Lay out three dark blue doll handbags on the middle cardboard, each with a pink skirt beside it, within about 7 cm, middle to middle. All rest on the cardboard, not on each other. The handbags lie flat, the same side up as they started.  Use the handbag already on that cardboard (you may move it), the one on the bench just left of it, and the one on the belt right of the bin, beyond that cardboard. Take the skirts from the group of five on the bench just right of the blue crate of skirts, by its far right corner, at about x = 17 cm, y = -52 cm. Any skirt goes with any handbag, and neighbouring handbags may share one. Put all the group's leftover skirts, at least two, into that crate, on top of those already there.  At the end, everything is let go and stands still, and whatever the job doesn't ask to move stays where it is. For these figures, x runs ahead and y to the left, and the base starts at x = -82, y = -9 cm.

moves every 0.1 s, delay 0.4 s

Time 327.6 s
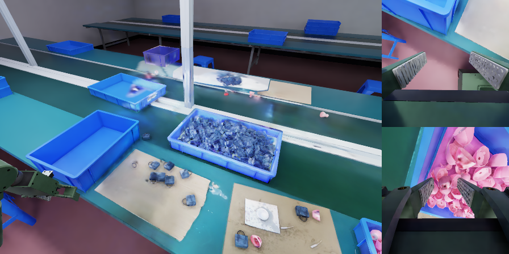C537 R666651297479598497514500401051e678590230 L390646338499594533600501500087e384631280 E500537

R510453502
R512445504
R512445504
R506469504
R500493504
hold
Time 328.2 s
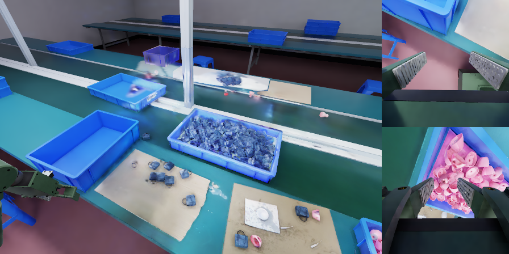C537 R668641297479598496514499401051e678587234 L390646338499594533600501500087e384631280 E500537

hold
hold
hold
hold
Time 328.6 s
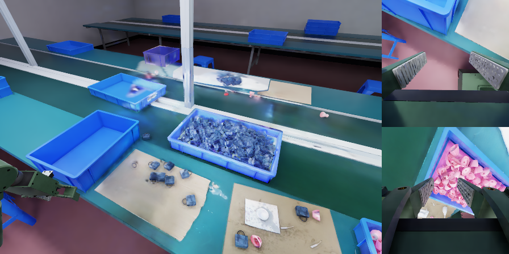C537 R671628298479598497514500401051e679585241 L390646338499594533600501500087e384631280 E500537

hold
hold
hold
hold
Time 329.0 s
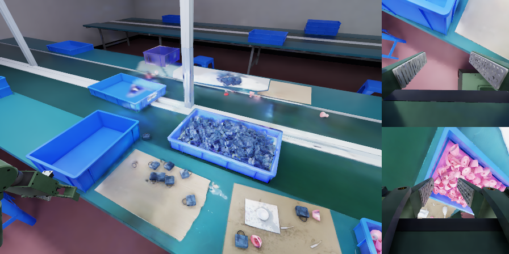C537 R671628298479598497514500401051e679585241 L390646338499594533600501500087e384631280 E500537

hold
hold
hold
hold
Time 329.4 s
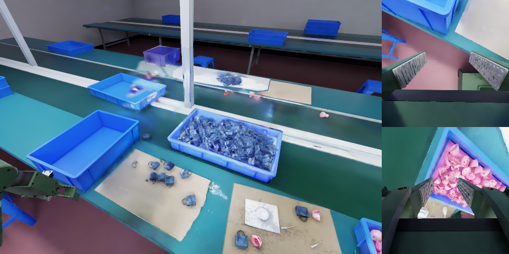C537 R671628298479598497514500401051e679585241 L390646338499594533600501500087e384631280 E500537

done
